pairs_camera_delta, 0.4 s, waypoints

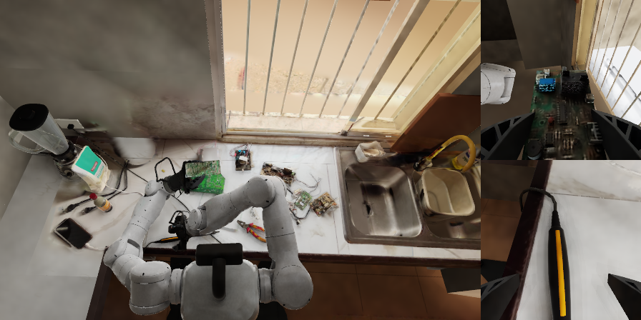R -290 346 1236, -61 44 66, -10 -87 49, 85. L -156 38 1131, 82 -38 -42, -14 -86 49, 65. Camera 1280, 2 -50 -87

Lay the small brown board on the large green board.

R: position x=+65 y=-81 z=-99 rotation rx=-7.3 ry=+5.6 rz=+1.6 grip=+4 | L: position x=+0 y=+0 z=+0 rotation rx=+0.0 ry=+0.1 rz=+0.0 grip=-40
